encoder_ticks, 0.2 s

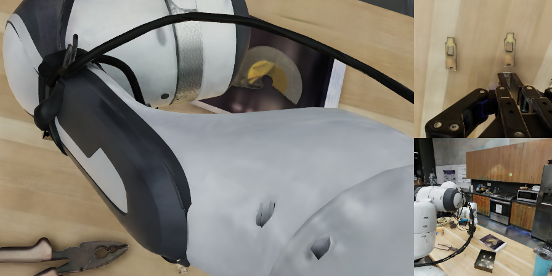R joints 8 15 4 -116 0 129 102, 567 124 14, -5 1 -100, 100 -1 -5, 11. Camera 297 206 695, 27 -27 -92, -7 -96 26
2138,2220,2096,727,2053,3516,3212,11

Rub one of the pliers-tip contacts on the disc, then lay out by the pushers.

2141,2213,2096,727,2035,3515,3219,0
